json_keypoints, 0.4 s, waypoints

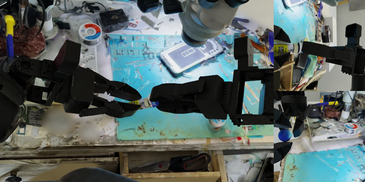R 470 -15 136, 2 83 -55, 13 -55 -82, 29. L 459 31 112, 24 -93 -27, -97 -25 -1, 19. Camera 0 10 872, 54 3 -84, 26 -96 14
{"right": {"points": [468.0, -115.2, 201.9, 466.9, -1.9, 155.6, 473.3, -28.6, 115.5]}, "left": {"points": [429.9, 143.4, 144.0, 439.8, 26.5, 112.1, 477.5, 36.1, 112.3]}}

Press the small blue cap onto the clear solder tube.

{"right": {"points": [461.8, -96.6, 189.7, 461.6, 9.0, 131.8, 464.3, -1.9, 115.3]}, "left": {"points": [428.8, 142.0, 145.5, 447.8, 27.5, 113.3, 467.2, 32.5, 113.4]}}
